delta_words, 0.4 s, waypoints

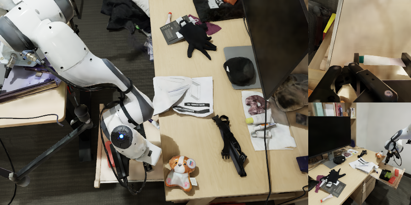R -27 1085 303, 20 97 9, -34 -1 94, 68. Camera 1071, 0 89 46, 100 1 0

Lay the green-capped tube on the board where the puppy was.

R right 4 down 36 near 13 tipnear 1 cw 2 tipleft 1 close 40
